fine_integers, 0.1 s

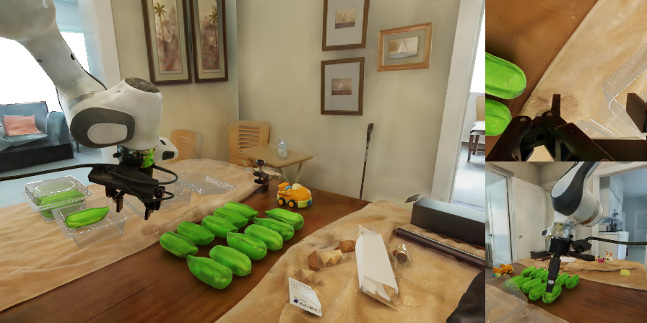R 464 276 107, -1 37 -93, -68 68 27, 70. Camera 201 -448 435, 64 72 -27, 75 -66 -2
46422,27643,10692,-10911,27531,5304,6968

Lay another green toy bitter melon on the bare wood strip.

44335,31802,11392,-7736,28602,6355,7047
